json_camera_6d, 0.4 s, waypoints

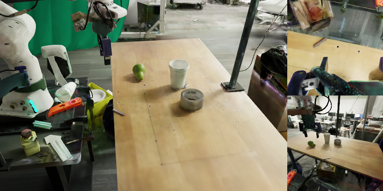R -148 -136 902, -2 85 53, -32 -51 80, 85. Camera 612, 0 -81 -59
{"arm": {"position": [-0.148, -0.136, 0.902], "rotation": [-0.947, 0.158, -0.280, -0.321, -0.505, 0.801], "gripper": 0.085}}

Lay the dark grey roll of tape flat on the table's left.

{"arm": {"position": [-0.109, -0.124, 0.901], "rotation": [-0.949, 0.159, -0.273, -0.315, -0.512, 0.799], "gripper": 0.043}}
